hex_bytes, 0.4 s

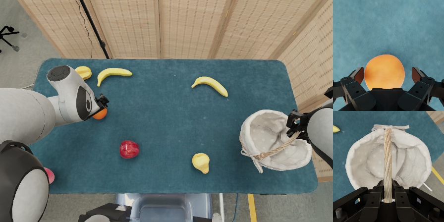R 398 529 134, 0 100 0, 71 0 -70, 7. L -320 791 303, 0 100 0, -80 0 -60, 84. Camera 851, 1 93 36, 100 -1 0

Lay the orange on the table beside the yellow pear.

801800805800800800FFF8047FA88C800800800002
